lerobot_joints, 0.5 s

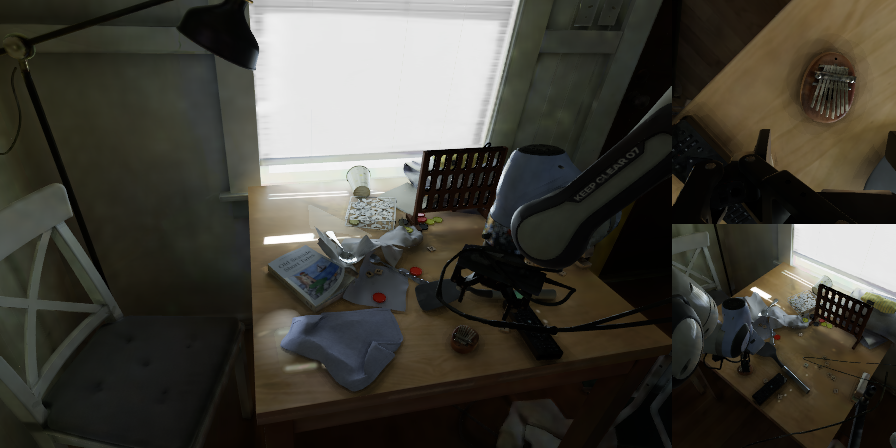R joints 1 9 -5 -145 4 156 71, 467 -34 89, 3 2 -100, 98 22 3, 84. Camera 282 607 646, 58 -62 -53, -72 -70 3
{"j1.pos": 1.2, "j2.pos": 8.7, "j3.pos": -5.5, "j4.pos": -145.2, "j5.pos": 3.6, "j6.pos": 155.6, "j7.pos": 70.6, "grip.pos": 95}

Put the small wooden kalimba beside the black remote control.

{"j1.pos": 4.2, "j2.pos": 11.3, "j3.pos": -6.3, "j4.pos": -142.2, "j5.pos": 2.1, "j6.pos": 153.8, "j7.pos": 83.9, "grip.pos": 95}
